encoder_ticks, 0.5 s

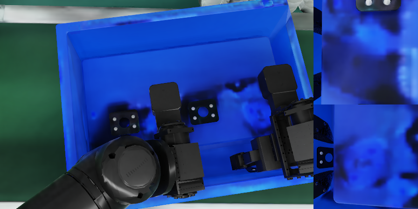R joints -68 -22 70 -43 -109 75 -40, 491 -208 36, -3 -1 -100, 16 -99 0, 59. L joints -70 1 -98 -43 152 29 63, 476 -30 15, 3 0 -100, 15 -99 0, 68. Camera 438 5 712, 25 -1 -97, 1 -100 2
1271,1798,2846,1561,810,2907,1595,59,1250,2058,936,1553,3782,2383,2761,68

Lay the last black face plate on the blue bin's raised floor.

1277,1794,2850,1554,819,2896,1606,35,1254,2052,932,1569,3777,2387,2751,45
